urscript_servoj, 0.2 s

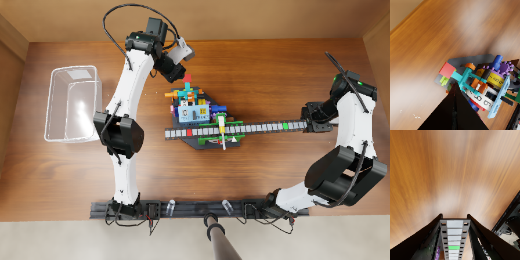R joints -28 100 84 -77 -4 60, 282 -375 140, -1 9 -100, -100 -6 1, 44. L joints -12 131 133 -76 24 35, 466 68 182, 14 -46 -87, -79 -58 18, 0. Camera 29 18 894, 30 0 -95, -1 -100 -1
servoj([-0.4805, 1.7484, 1.4726, -1.3365, -0.0683, 1.0448]) # right
rq_move(140) # right
servoj([-0.2140, 2.2825, 2.3143, -1.3265, 0.4265, 0.6111]) # left
rq_move(255) # left

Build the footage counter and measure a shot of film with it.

servoj([-0.5430, 1.8045, 1.5588, -1.3389, -0.0214, 0.9729]) # right
rq_move(151) # right
servoj([-0.2140, 2.2825, 2.3133, -1.3265, 0.4260, 0.6111]) # left
